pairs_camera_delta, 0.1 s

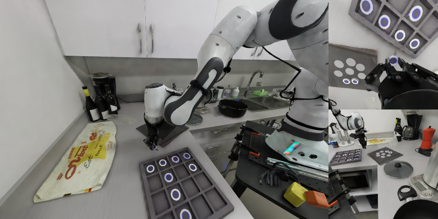R -57 203 566, -5 88 47, -58 35 -74, 36. Camera 498, 2 -89 -46

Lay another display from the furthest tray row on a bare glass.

position x=+2 y=-48 z=+66 rotation rx=-0.7 ry=+9.2 rz=+3.1 grip=-35
